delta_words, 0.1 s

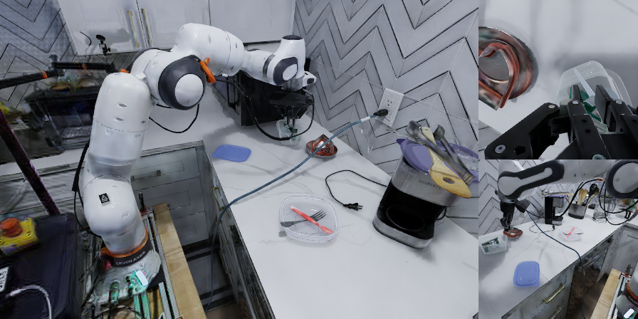R 216 453 923, 12 98 15, -89 4 46, 21. Camera 589, -1 57 82, 100 2 0

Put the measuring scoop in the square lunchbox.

R right 9 down 7 away 28 tipaway 1 ccw 6 tipleft 2 open 1
